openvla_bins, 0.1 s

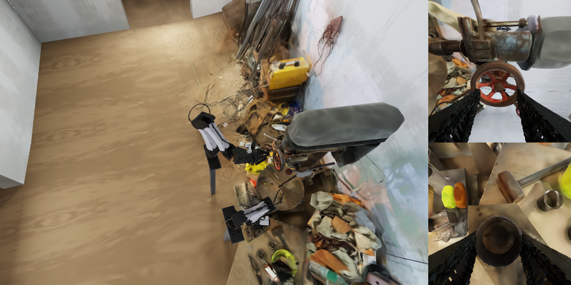R 386 648 1688, 61 44 66, -8 86 -50, 61. L 314 82 1264, 99 -10 13, 7 -47 -88, 60. Camera 1599, 0 -50 -87

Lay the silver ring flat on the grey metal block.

128 128 128 128 128 128 54 132 133 127 120 132 129 164
